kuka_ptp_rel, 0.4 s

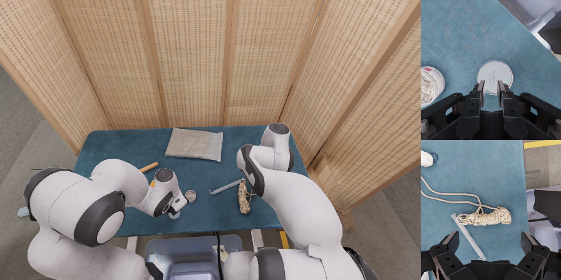R joints -2 -26 -4 -151 -2 124 44, 381 -288 250, -1 1 -100, -100 6 1, 85. L joints -11 -2 -14 -168 -2 165 65, 302 110 48, 0 0 -100, -72 69 0, 18. Camera -113 -68 1098, 64 1 -77, 4 -100 2

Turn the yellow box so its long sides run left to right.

R: PTP_REL {A1 -1.02, A2 10.49, A3 -2.28, A4 4.12, A5 0.31, A6 6.28, A7 -1.62}
L: PTP_REL {A1 3.76, A2 -0.22, A3 2.18, A4 3.63, A5 0.56, A6 -3.56, A7 -11.26}
L: GRIP(12.0)
